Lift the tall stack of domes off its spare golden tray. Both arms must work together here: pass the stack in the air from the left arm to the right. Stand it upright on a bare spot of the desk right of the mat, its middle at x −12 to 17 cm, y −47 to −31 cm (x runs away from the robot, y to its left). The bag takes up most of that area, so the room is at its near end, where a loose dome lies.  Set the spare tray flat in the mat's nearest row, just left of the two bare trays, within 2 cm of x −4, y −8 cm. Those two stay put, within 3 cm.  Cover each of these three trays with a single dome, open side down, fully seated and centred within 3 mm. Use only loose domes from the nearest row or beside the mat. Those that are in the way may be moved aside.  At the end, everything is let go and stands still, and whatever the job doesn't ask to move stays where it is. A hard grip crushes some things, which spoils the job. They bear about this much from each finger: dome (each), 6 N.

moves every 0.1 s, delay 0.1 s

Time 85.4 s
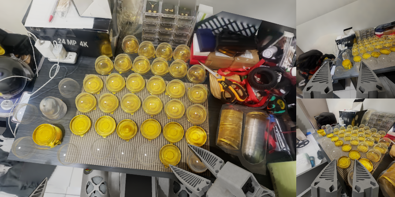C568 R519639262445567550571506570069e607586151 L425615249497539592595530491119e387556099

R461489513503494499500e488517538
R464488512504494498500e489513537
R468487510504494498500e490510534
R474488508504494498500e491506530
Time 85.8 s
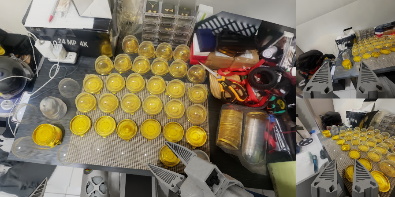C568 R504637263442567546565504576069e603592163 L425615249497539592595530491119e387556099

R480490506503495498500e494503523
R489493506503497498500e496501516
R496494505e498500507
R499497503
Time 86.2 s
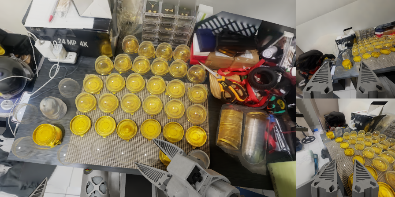C568 R498635264441567545561501579069e601593170 L425615249497539592595530491119e387556099

R500499502
R501499502
R501499502
R500499502
hold
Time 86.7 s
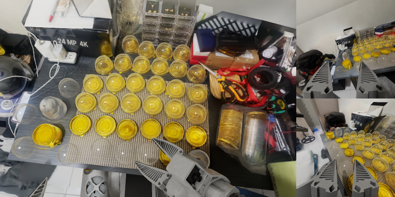C568 R498635265441567545561500579069e601593170 L425615249497539592595530491119e387556099

hold
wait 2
R501512502499501501500e500501495
R501535503e502500486
R501542499499500500500e503500484
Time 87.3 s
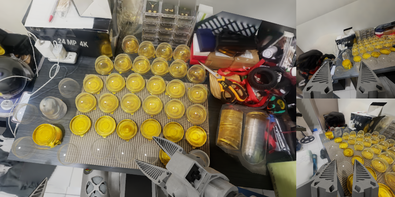C568 R498641266441566546562500579069e601594169 L425615249497539592595530491119e387556099

R502523497e502499490
R501506498
R500502499
hold
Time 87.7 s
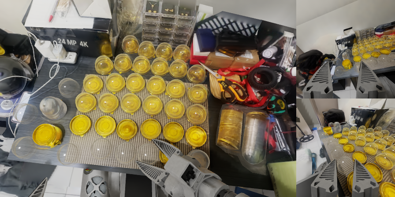C568 R499646266442567546561500579069e601594166 L425615249497539592595530491119e387556099

hold
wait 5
R500500499500500500488
R500500499500500500488
R500500500500500500495
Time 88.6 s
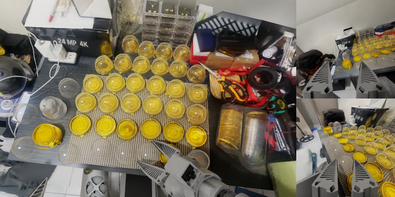C568 R499647265441567545561500579057e601594166 L425615249497539592595530491119e387556099

hold
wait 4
R500492500
R500485500
R500482501
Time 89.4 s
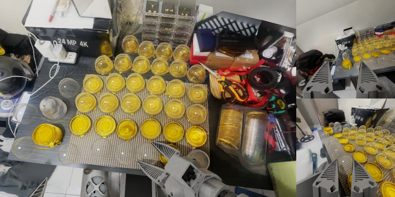C568 R499644265441567545561501579057e601593167 L425615249497539592595530491119e387556099

R500482501
R500488501
R500496501
R500498501
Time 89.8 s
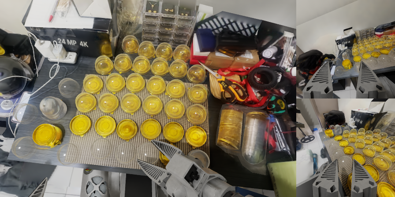C568 R499640265441567545561500579057e601593168 L425615249497539592595530491119e387556099

R500498501
R500498501
hold
hold
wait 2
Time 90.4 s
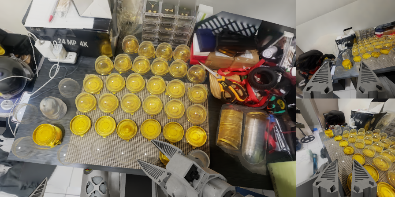C568 R499640265441567545561500579057e602593167 L425615249497539592595530491119e387556099

hold
R505501501e503498495
R518504501500502501500e508493484
R533508499499503501500e514488472
R539514493498503500500e516483467
R535514489e514482470
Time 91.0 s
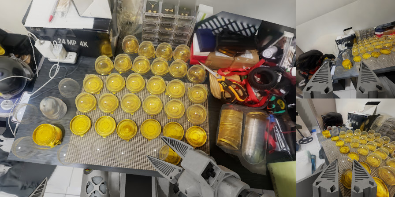C568 R510639268442565549564500577057e605590162 L425615249497539592595530491119e387556099

R523513488498500499500e510487479
R509511490e504494490
R502506495
R501502499
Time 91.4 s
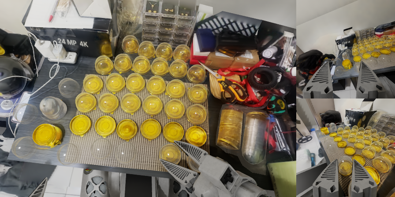C568 R515641265443567548565501576057e608586156 L425615249497539592595530491119e387556099

R501502499
R501502499
R501502499
hold
hold
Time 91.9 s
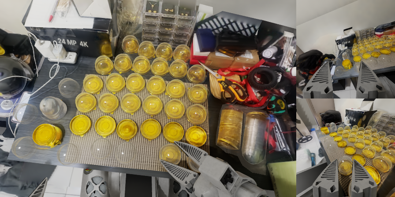C568 R516642265443567548564500576057e608586155 L425615249497539592595530491119e387556099

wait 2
R500501500
R500502500
R500505500
R500507499
R500508499
R499509498
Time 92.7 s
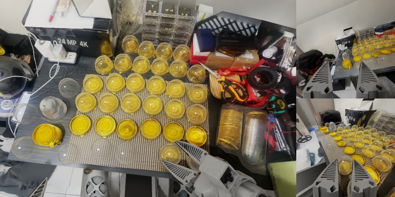C568 R516644265443567548565500576057e608586155 L425615249497539592595530491119e387556099

R499507498
R499505498
R499503498500499500513
R498502498500499500513
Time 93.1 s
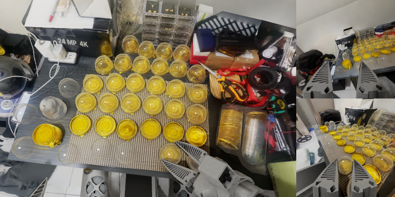C568 R516645265443566548564500577063e608586155 L425615249497539592595530491119e387556099

R499502498500500500507
R499502499
hold
hold
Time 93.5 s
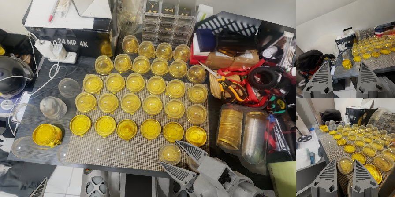C568 R516646265443567548564500577069e608586155 L425615249497539592595530491119e387556099

R499492500
R500484500
R500473500499500500540
R500467499499500500540
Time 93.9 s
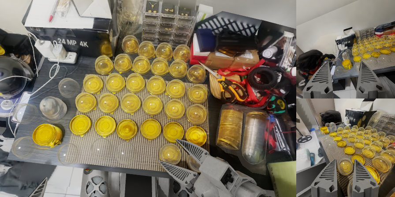C568 R516640265443567547564501577087e608585156 L425615249497539592595530491119e387556099

R500469501501500499523
R499478500500500499505
R499488500
R501494502
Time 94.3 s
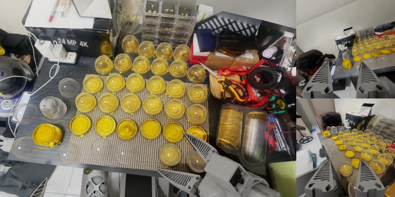C568 R516631265443567547564500577109e609585159 L425615249497539592595530491119e387556099

R500498500
hold
hold
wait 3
L500502506498502500465
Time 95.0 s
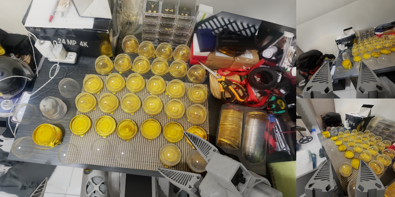C568 R516630265443567548564500577109e609585160 L425615249497539592595530491119e387557100

L500504513496504499465
L500504525494507499483
L500506533492509499500
L499503530494508499500
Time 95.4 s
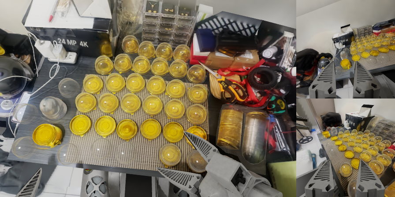C568 R516630265443567548564500577109e609585160 L425619258507549587594526478082e383564109

L498502531494508499500
L499506534492509499500
L497504535493509500500
L496502536493509500500e474494557
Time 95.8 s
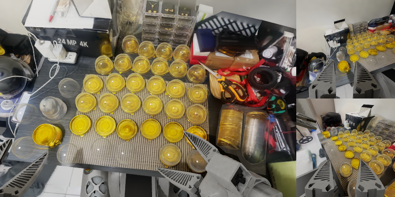C568 R516630265443567548564500577109e609585160 L425622268518557580591520465082e376570124

L496504537492510500500
L494502535493509500500
L496503534492509500500
L496505536491509499500
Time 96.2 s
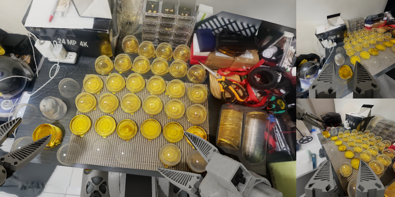C568 R516630265443567548564500577109e609585160 L425626280530567568586513451082e368563146

L493501536493508500500
L493496533495507500500
L495495529496506500500
L494492527498505500500
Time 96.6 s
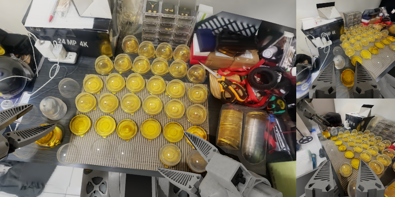C568 R516630265443567548564500577109e609585160 L424631290538574556580504440082e365553165

L494489524499504500500e503501524
L495489521500503500500e503513518
L500491517500501499500
L500494512499501499500
